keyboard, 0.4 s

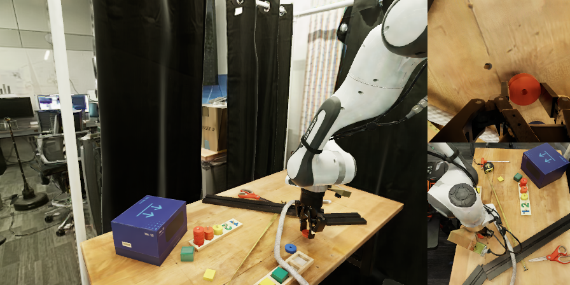R 311 505 715, -2 100 1, 27 1 -96, 36. Camera 537, -1 24 97, 100 2 0

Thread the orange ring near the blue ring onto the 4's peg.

> a96 r16 w4 x10
